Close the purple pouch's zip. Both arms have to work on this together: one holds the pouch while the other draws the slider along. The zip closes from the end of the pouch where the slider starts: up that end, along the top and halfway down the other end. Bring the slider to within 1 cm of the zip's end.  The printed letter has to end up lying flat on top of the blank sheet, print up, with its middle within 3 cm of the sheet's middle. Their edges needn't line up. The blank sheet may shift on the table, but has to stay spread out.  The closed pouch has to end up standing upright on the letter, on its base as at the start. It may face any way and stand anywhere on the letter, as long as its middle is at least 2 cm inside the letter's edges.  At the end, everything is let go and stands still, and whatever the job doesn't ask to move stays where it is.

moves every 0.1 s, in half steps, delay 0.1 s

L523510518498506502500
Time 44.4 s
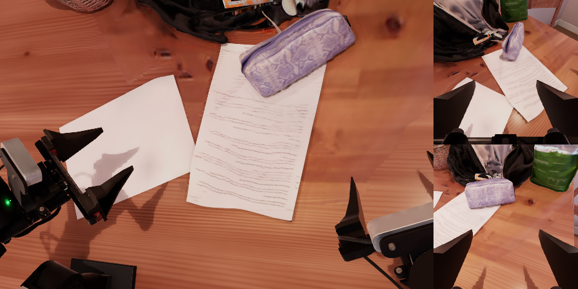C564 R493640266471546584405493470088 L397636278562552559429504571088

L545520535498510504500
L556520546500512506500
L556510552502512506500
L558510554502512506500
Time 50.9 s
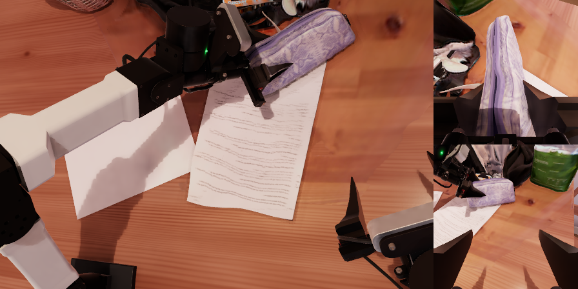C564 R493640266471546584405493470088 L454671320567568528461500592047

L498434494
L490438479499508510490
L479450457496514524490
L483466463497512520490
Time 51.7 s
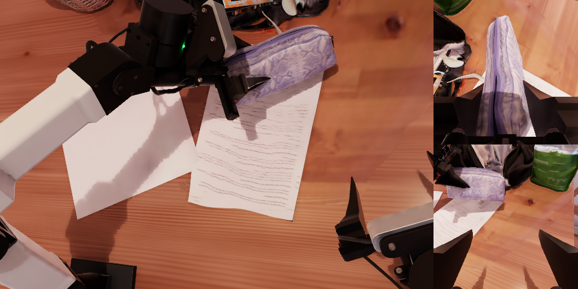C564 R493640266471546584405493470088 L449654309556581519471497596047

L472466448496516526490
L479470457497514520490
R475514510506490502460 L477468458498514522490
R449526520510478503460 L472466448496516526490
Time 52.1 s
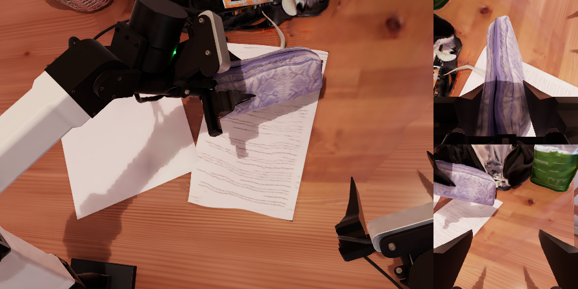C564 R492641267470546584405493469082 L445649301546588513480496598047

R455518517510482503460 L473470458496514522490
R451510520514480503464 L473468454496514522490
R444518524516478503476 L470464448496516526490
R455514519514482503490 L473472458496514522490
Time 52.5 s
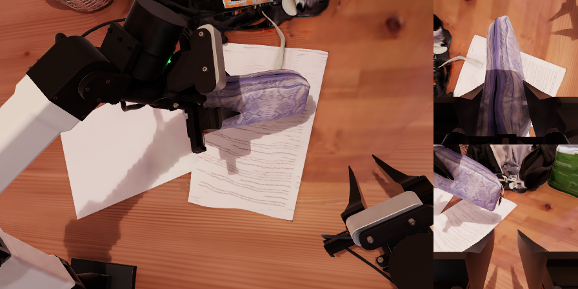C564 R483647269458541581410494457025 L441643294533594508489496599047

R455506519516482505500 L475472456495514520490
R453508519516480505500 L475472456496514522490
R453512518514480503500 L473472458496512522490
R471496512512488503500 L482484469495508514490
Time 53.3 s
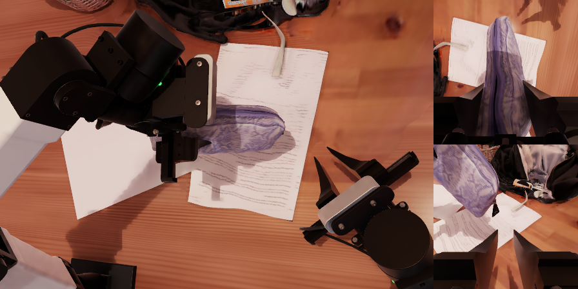C564 R470653274443532575420497440020 L435635283514599502502498600047

R482498507508492501500 L487490481497506508490
R484500507506494502500 L489490485499504508490
R484502505506494502500 L489490485499504508490
R486504505506494502500 L489490485499504508490
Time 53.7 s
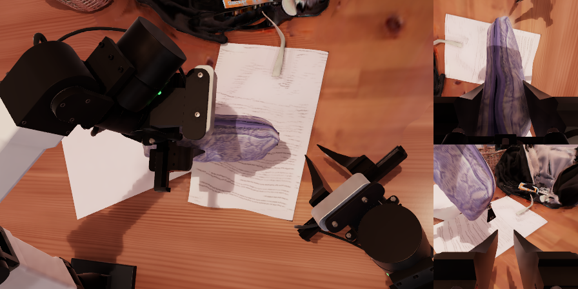C564 R467654275439529574422498437020 L433633280510600501505499600047

R488502505504494502500 L489490487496504506490
R492498503 L491494491
R498496500 L494496494
L496498496
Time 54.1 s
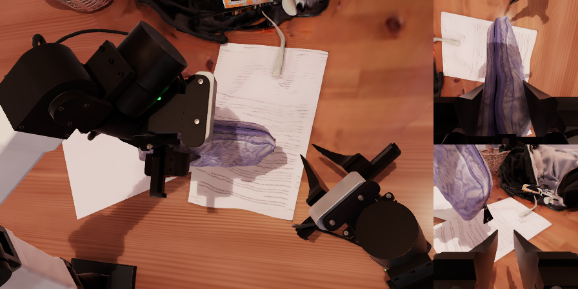C564 R465655276437527573424498435020 L433632278507600500507499600047

L498498496
L498498496
L496496496
L498496496
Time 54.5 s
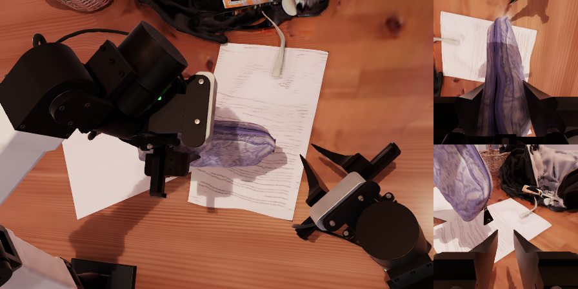C564 R465655276437527573424498435020 L433632278507600500507500600047

hold
hold
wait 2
R476504500502516502500
R454506499506528502500
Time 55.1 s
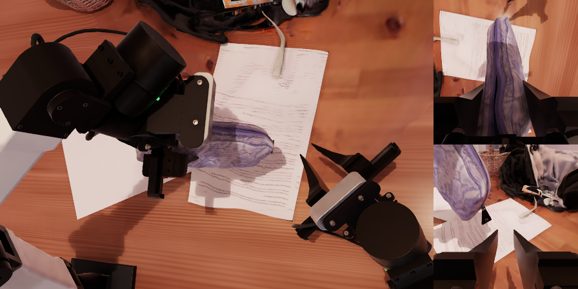C564 R464655275437527573424499435020 L432632278506600499507500600047

R470498504506528504500
R481490511509532507500
R475494508507530508500
R474496506507530508500
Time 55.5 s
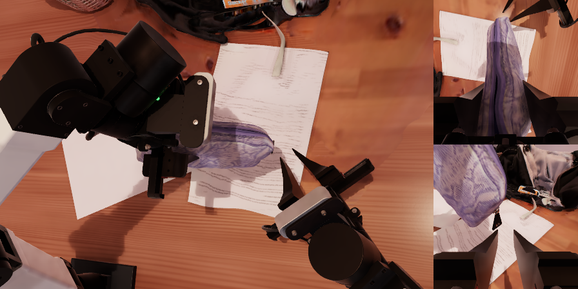C564 R457657275449526582416501446020 L432632278506600499507500600047

R485494511507524508500
R491496515507518508500
R493498515504514506500
R495498510504508504500
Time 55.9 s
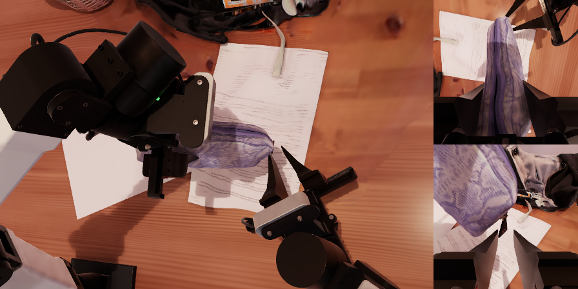C564 R453657277459521589409501457020 L432632278506600499507500600047

R497498510504508504500
R497500510504508504500
R497498512504508504500
R497500510504508504500
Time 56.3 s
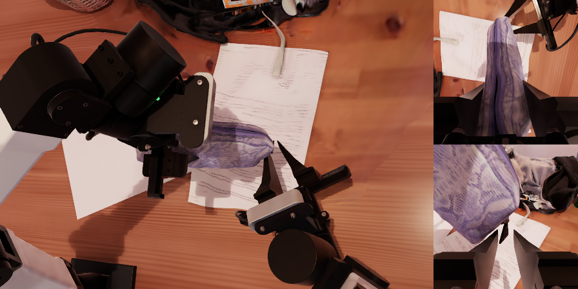C564 R452657280462519591408501461020 L432632278506600499507500600047

R498500506502506502500
hold
R502498500500502502480
R502498500500502502480
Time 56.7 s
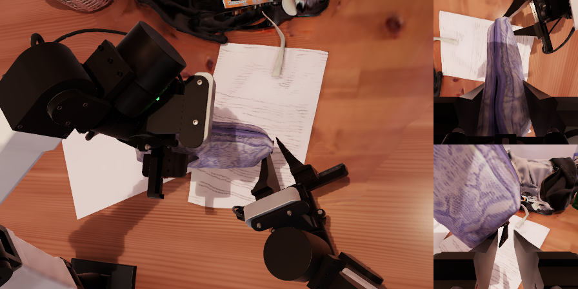C564 R451657281464518592407501464014 L432632278506600499507500600046

R502498498500502502492
hold
hold
hold
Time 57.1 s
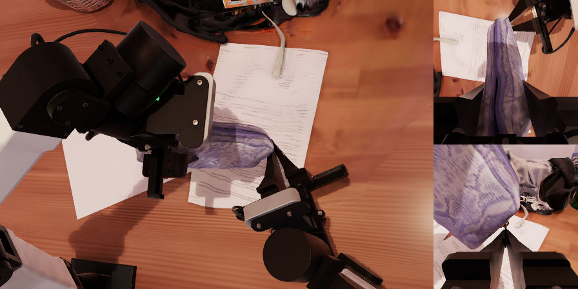C564 R451657281465517592407500464002 L432632277507600499507501600046

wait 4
R506516496491492493499 L496524498501500488490
R513532489483484487499 L494546496500500476490
R515538487479478484499 L496556496498500468490
R519538487477478482499 L498558496497500466490
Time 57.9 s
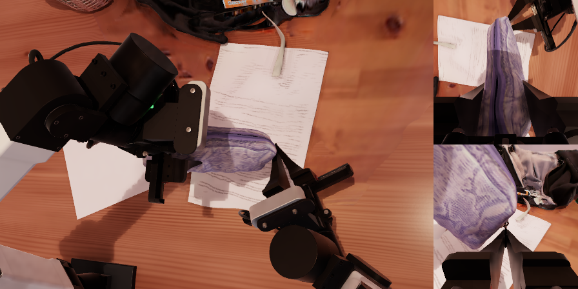C564 R453660279460525588409502458002 L432637276516599499507500600046

R519536487476478480499 L500558496499500466490
R517538487476478480499 L500558496499502466490
R517538485476478478499 L502558496499502466490
R517534487474478478499 L502556496497502464490
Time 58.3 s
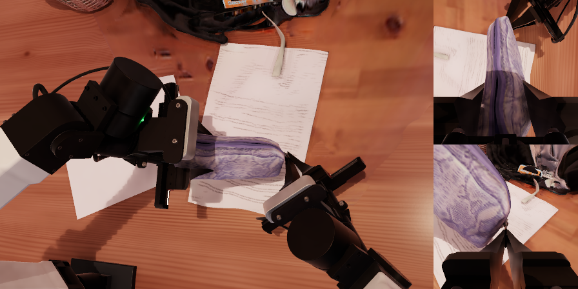C564 R456666276452542577416504446002 L431648275537593497507500600046

R517530487474478480499 L504554498499500464490
R517530487476478480499 L504554496497500464490
R517528487476478480499 L506552496499500466490
R517526489476478480499 L506550498499500466490
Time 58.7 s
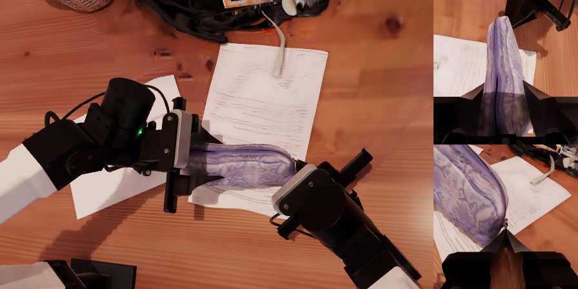C564 R459671274448559563424503435002 L432659274557582495507501600046

R517522489476478480499 L506546498499500464490
R517520489476476480499 L508546497497500464490
R515516491476476480499 L508532497498500476490
R515514491476478480499 L506518498499500490490
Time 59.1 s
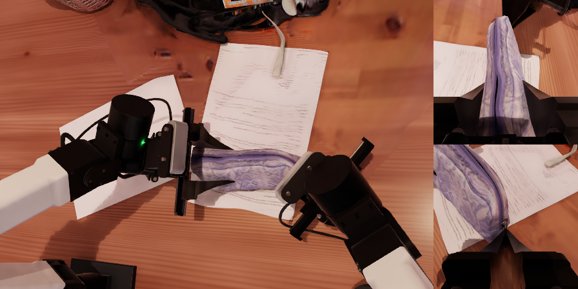C564 R461675272448572546434501425002 L433668273573568495507499600046

R511504491474486474499 L502508496
R511496489472492468499 L500506494
R511488489471496464499 L500504494
R509482489471498464499 L497506492
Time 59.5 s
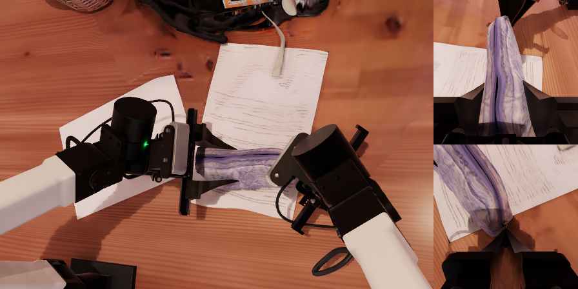C564 R463674272459586530440499420002 L433670274575566496507498600046

R505478490471498464499 L495506492
R503476492471498464499 L495506492
R502474494471500466499 L498504494
R502472494473500466499 L498502496
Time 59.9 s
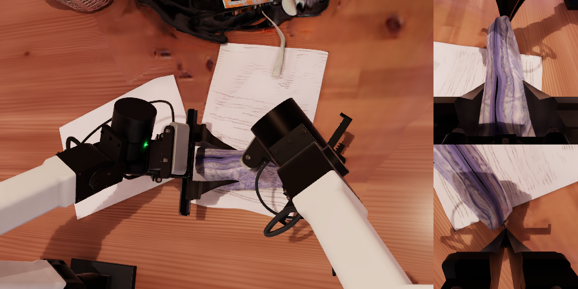C564 R464670272480597514441500419002 L433670274575566496507499600046

R500472494471500466499 L498502496
R498472496473502466499 L500502496
R502482496480502477499
R502484496484502479499
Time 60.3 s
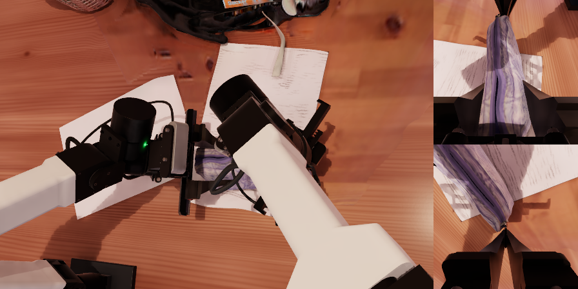C564 R462666272500600498441499419002 L433670274575566496506500600046

R498484498487502481499
R496484500486500479499
R500488500491500485499
R498490502491502487499
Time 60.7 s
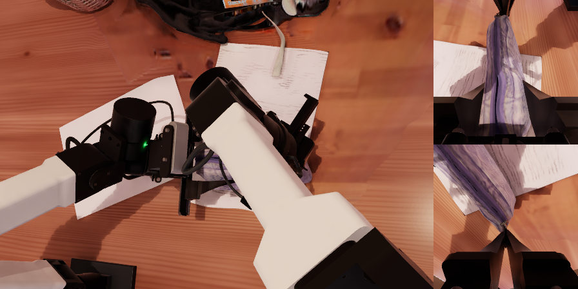C564 R461663272511599490441499419002 L433670273575566495506500600046

R494488502491502487499
R492488505491502485499
R496490502493500490499
R500494502
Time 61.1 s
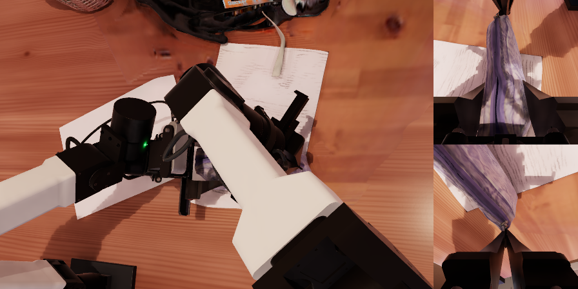C564 R460662272519597484441499420002 L433670274575566496506500600046

R500494502
R500496504
R502496504
R502498504
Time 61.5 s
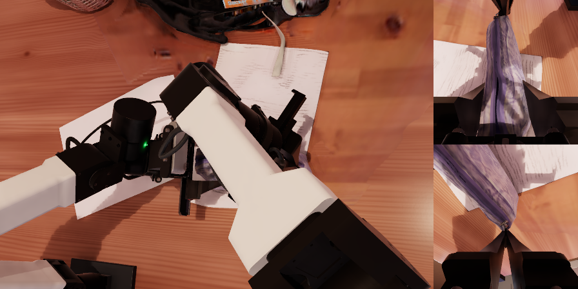C564 R459662272520597483441498420002 L433670274575566496506500600046

R502498504
R502498504
hold
hold
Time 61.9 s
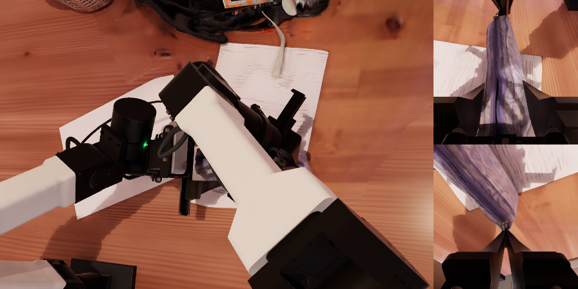C564 R459661272520597483441498420002 L433670274575566496506499600046

hold
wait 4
L498500498500500500529
L498500498500500500529
L498500500500500500525
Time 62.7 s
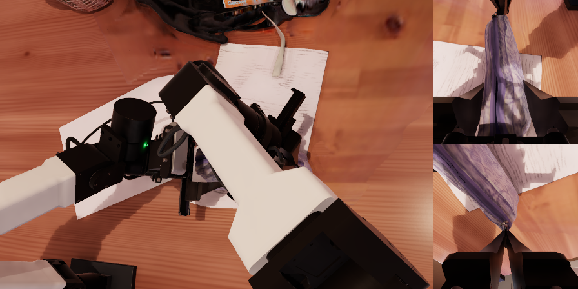C564 R459661273520597485440500420002 L433671272574567494507501600058

R497502486 L505492514504498496506
R493502484494500502499 L507488518506498496500
R495502486 L507488514506498496500
R495500488 L505492512
